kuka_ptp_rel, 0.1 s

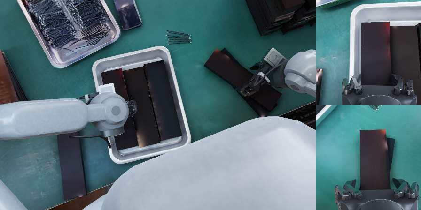R joints -156 16 83 123 58 -37 -6, 257 -377 45, 25 15 -96, 53 -85 0, 89. L joints 155 65 -82 -116 -145 -6 -60, 317 48 38, 22 -3 -97, -15 -99 -1, 72. Camera 119 -13 1048, 16 -6 -99, -36 -93 0

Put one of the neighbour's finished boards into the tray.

R: PTP_REL {A1 0.00, A2 -0.14, A3 -0.29, A4 -0.16, A5 0.00, A6 0.28, A7 0.12}
R: GRIP(89.4)
L: PTP_REL {A1 -0.50, A2 0.64, A3 0.70, A4 0.18, A5 -0.51, A6 -0.42, A7 0.62}
L: GRIP(58.4)
